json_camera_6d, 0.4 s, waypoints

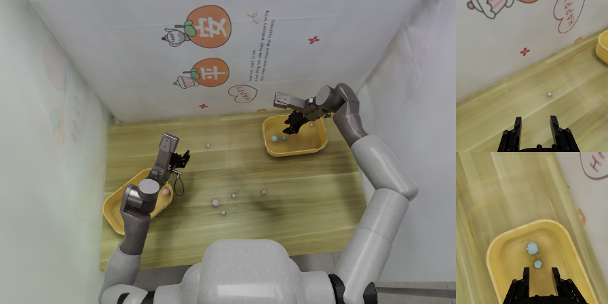R 225 -97 1208, -39 26 89, 24 -90 37, 32. L -167 -4 1110, 28 -49 83, 92 39 -8, 43. Camera 1201, -2 -38 -92
{"right": {"position": [0.225, -0.097, 1.208], "rotation": [-0.892, -0.350, -0.287, 0.236, -0.900, 0.366], "gripper": 0.032}, "left": {"position": [-0.167, -0.004, 1.110], "rotation": [0.278, -0.784, -0.555, 0.919, 0.386, -0.084], "gripper": 0.043}}

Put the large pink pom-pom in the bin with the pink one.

{"right": {"position": [0.227, -0.098, 1.207], "rotation": [-0.893, -0.349, -0.284, 0.237, -0.901, 0.364], "gripper": 0.033}, "left": {"position": [-0.111, 0.083, 1.129], "rotation": [0.590, -0.766, -0.256, 0.744, 0.639, -0.195], "gripper": 0.043}}
